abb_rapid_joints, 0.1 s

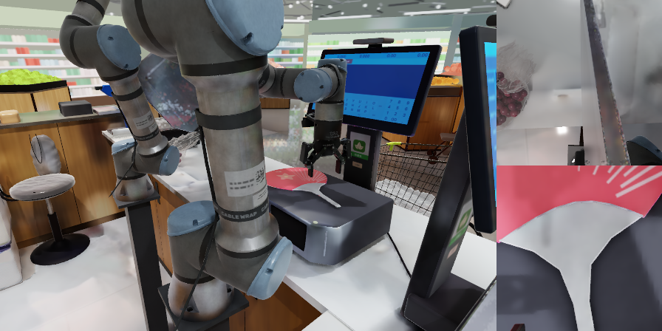R joints -67 -81 -117 -71 89 -48, 428 -294 198, 2 -1 -100, 94 -34 2, 88. L joints -51 -68 -61 -136 87 36, 253 343 607, 11 2 -99, 3 -100 -2, 24. Camera -193 -830 522, 51 79 -35, 84 -55 -1
T_ROB_R: MoveAbsJ [-66.8,-80.8,-117.3,-71.3,89.3,-47.5], vmax, fine, tool0;
T_ROB_R: g_MoveTo 87.6;
T_ROB_L: MoveAbsJ [-51.2,-67.5,-61.4,-135.8,87.2,36.3], vmax, fine, tool0;
T_ROB_L: g_MoveTo 23.8;

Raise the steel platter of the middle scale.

T_ROB_R: MoveAbsJ [-68.8,-81.6,-123.3,-65.3,89.9,-58.0], vmax, fine, tool0;
T_ROB_L: g_MoveTo 0.3;
